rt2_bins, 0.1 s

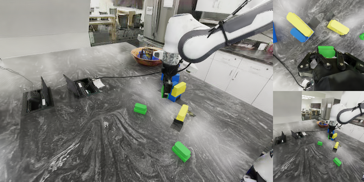R 545 30 104, 0 -1 -100, -45 89 0, 63. Camera 383 568 488, 43 -69 -58, -83 -55 4

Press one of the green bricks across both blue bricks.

0 127 115 134 128 128 155 189
